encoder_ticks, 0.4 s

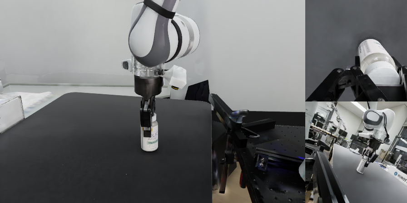R joints -1 17 -18 -144 17 159 -35, 427 -171 63, -1 0 -100, 0 100 0, 51. Camera 344 496 409, 10 -93 -36, -99 -11 0
2041,2241,1840,411,2242,3857,1648,51

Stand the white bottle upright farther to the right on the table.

2030,2258,1851,423,2254,3867,1632,10
